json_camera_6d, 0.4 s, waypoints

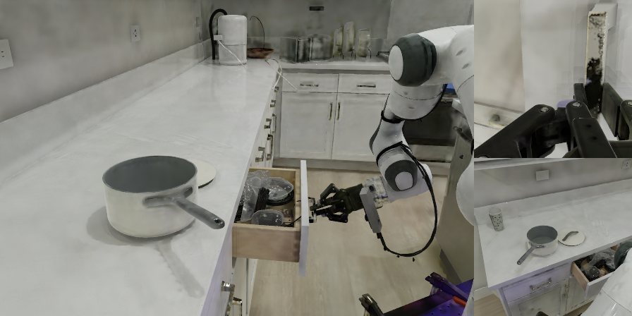R 245 165 1229, -91 34 26, -40 -87 -28, 14. Camera 449, 0 -93 -37
{"arm": {"position": [0.245, 0.165, 1.229], "rotation": [-0.130, 0.361, -0.924, -0.404, -0.870, -0.283], "gripper": 0.014}}

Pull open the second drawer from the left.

{"arm": {"position": [0.309, 0.168, 1.221], "rotation": [-0.130, 0.363, -0.922, -0.417, -0.864, -0.281], "gripper": 0.000}}
